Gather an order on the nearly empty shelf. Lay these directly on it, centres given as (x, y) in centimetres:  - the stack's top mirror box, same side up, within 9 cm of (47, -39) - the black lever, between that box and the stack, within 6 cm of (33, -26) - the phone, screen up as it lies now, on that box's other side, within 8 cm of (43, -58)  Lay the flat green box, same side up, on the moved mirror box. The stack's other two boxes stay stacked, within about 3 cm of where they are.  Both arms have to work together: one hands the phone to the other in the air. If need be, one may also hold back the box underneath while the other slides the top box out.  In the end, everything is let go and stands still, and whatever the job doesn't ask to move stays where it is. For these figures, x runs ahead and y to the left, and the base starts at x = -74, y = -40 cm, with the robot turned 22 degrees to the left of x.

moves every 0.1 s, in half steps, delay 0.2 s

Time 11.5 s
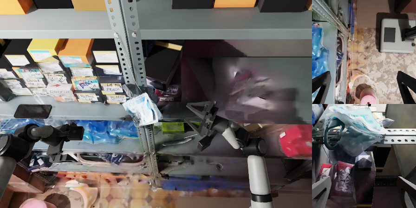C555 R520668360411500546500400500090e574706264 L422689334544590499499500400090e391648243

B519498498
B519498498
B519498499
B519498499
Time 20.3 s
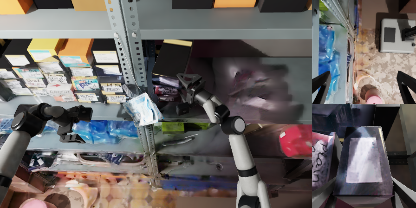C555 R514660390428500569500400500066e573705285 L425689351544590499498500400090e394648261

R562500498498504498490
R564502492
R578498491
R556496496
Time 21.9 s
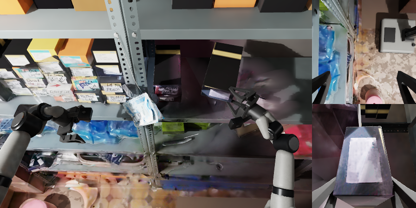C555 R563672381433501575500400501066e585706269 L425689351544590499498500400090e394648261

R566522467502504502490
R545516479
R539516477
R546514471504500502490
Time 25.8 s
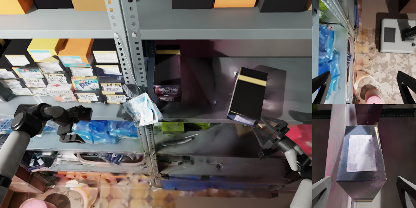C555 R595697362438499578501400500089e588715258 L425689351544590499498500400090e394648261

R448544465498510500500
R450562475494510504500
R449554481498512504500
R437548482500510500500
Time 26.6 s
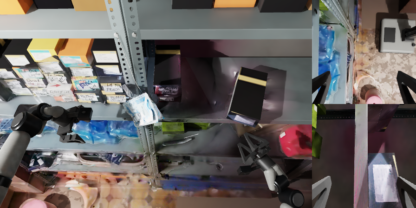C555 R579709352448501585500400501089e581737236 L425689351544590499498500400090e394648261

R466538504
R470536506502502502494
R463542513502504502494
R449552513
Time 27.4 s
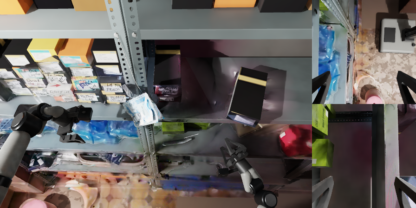C555 R564726356451501587500400501083e573747233 L425689351544590499498500400090e394648261

R468532508502502500500
R469532510502504500494
R461540513504504500494
R447554514
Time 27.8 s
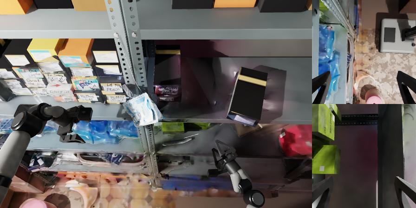C555 R557736358452501588499400501082e569751233 L425689351544590499498500400090e394648261

R468534508
R471532510
R465540514502504500500
R451554515
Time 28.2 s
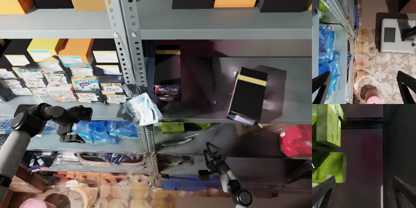C555 R548744360453501588500400501077e564754234 L425689351544590499498500400090e394648261

R471530510
R473534516504504500494
R465540520504504500494
R449550521502502502500
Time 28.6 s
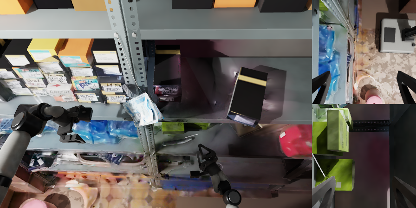C555 R541754362454501589500400501076e560757235 L425689351544590499498500400090e394648261

R471526518
R472522524504506500500
R464530531504506500500
R452540529504504502500
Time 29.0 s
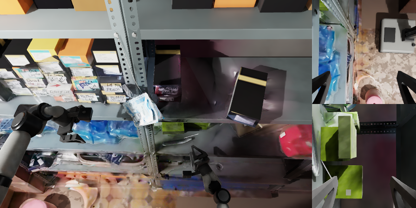C555 R534763366456502590500400502071e556759238 L425689351544590499498500400090e394648261

R469524522
R478512524504506500500
R478512526504506498500
R473514522
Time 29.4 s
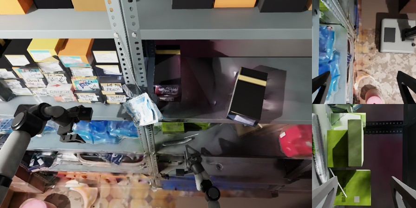C555 R528771370460502592500400502071e551761242 L425689351544590499498500400090e394648261

R481510519
R487502517504502500500
R487500515e475506514
R487500513504502500500e473508512
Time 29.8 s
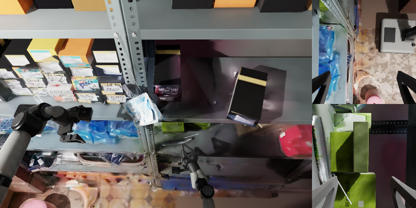C555 R524775374462502592500400502071e548761245 L425689351544590499498500400090e394648261

R487502511
R491504509
R489502509504502500500
R491496509
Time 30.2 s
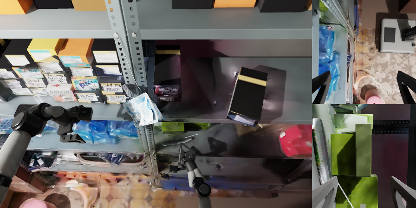C555 R522777376463502593500400502071e544762247 L425689351544590499498500400090e394648261

R490494505
R496492504
R496492504
R496492504
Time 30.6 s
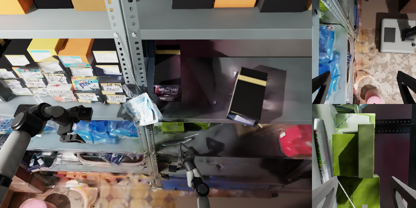C555 R521778376464501593501400502071e543762248 L425689351544590499498500400090e394648261

R496492502
R496494502
R498496500
hold
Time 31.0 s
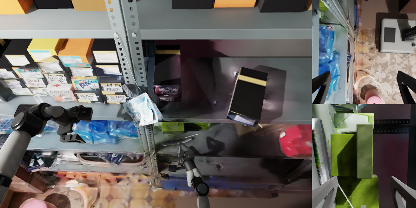C555 R521777377464501593500400501071e543762248 L425689351544590499498500400090e394648261

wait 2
R490500529
R478500556
R475494568
R476486564
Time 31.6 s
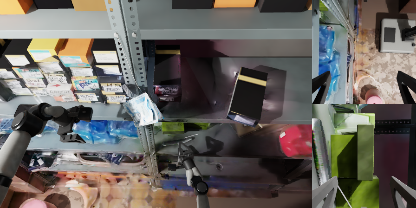C555 R520778380464501593500400501071e542762251 L425689351544590499498500400090e394648261

R482492555
R481494545
R485494537
R488496529
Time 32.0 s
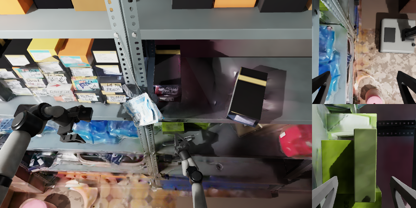C555 R516778390464500593500400500071e539758263 L426689351544590499498500400090e394648261

R490498523
R491498519
R493498517
R495498516e481492519
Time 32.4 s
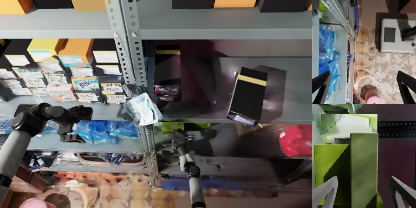C555 R513777397464500593500400500071e537755271 L426689351544590499498500400090e394648261

R497500514e481494515
R497498512
R495500512
R499498508500498500460
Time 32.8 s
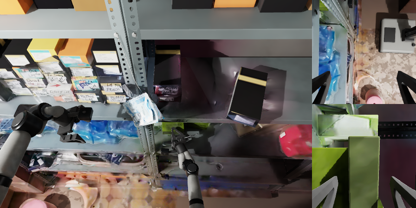C555 R512777399464500593500400500071e534753274 L426689351544590499498500400090e394648261

R502498504500500500460
R504500500500500500460
R504502500500500500464
R504502500500500500465
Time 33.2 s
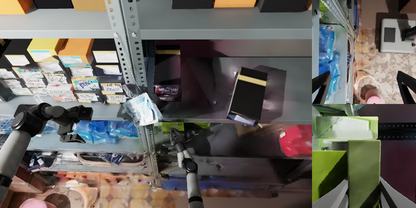C555 R511777401464500593500400500037e534752276 L426689351544590499498500400090e394648261

R504500500500500500465
R504500500500500500465
hold
hold
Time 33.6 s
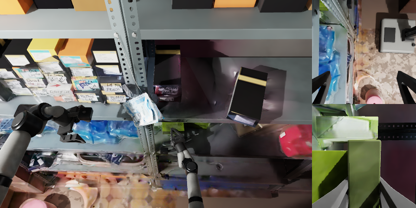C555 R511777401464500593500400500036e534753275 L426689351544590499498500400090e394648261

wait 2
R501486486
R500472472
R503460450500492502490
R502462436498486502490
R505464429500482502490
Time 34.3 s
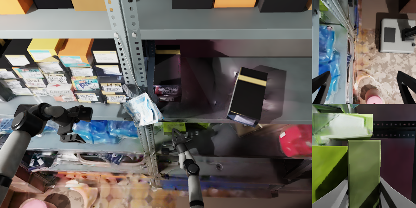C555 R513773397464500593499400500036e535756270 L425689351544590499498500400090e394648261

R507470429500480502490
R513470431500480502490
R515468431500480500490
R511468431500480500490
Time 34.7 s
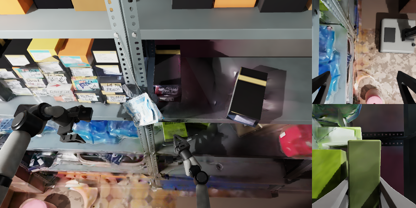C555 R514767384453501588500400501036e542760257 L425689351544590499498500400090e394648261

R509468431500480502490
R507478453500486502490
R507478451500486502490
R506468441500482502490
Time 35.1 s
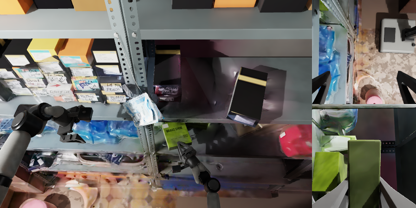C555 R518762371442501582499400501036e549760248 L425689351544590499498500400090e394648261

R511460431502480502490
R505476456500486500490
R508468445500484500490
R517450425500478502490
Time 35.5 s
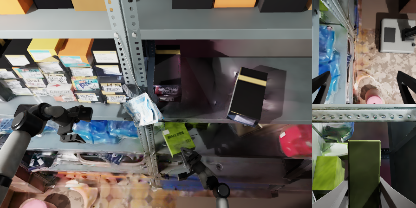C555 R520757362435500576500400500036e555759242 L425689351544590499498500400090e394648261

R526430418502478502490
R525434424500482500490
R523430432498484500490
R526424440498488502490e552456462
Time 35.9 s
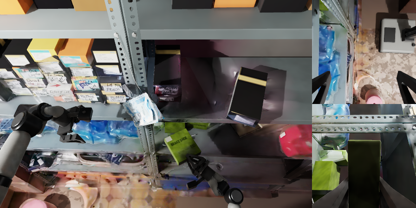C555 R526746348426500567500400500036e564754234 L425689351544590499498500400090e394648261

R529418452500492500490
R529416460498494500490
R534410472498498502490
R535404478498502502490
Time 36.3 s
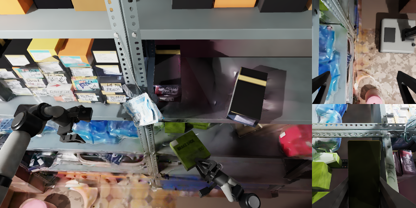C555 R532732338422500563500400499036e573747228 L425689351544590499498500400090e394648261

R537400487498506502490
R538398493498508502490
R540396495498508502490
R542394495498508502490
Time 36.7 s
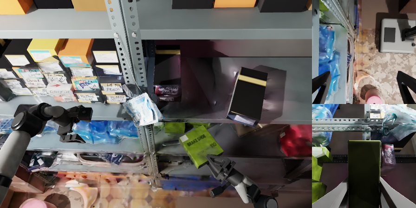C555 R542710334425500566499400500036e578739225 L425689351544590499498500400090e394648261

R544394499500510502490
R548396505500512502490
R551414517500516502490
R556428528500520502490
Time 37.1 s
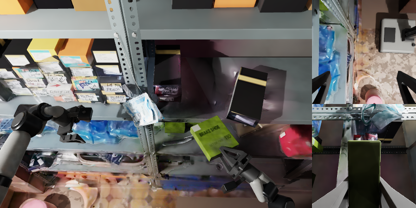C555 R551690333430501571499400500036e582734226 L425689351544590499498500400090e394648261

R555456542500524502490
R553470548500524500490
R543482543502522500490
R545488547502522502490
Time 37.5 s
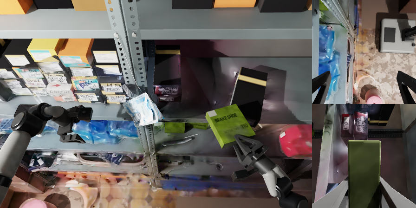C555 R562679339441501581499400501036e585730230 L425689351544590499498500400090e394648261

R546496553502524502490
R550498557500526502490
R546498555502524502490
R542496551502522502490
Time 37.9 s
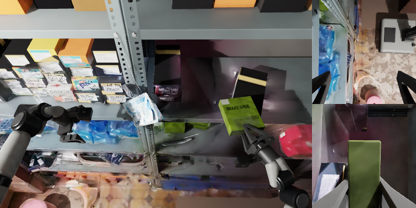C555 R572678350456502590499400501036e587726233 L425689351544590499498500400090e394648261

R535496544502518500490
R520496527502510500490
R509500521504506500490
R505508522
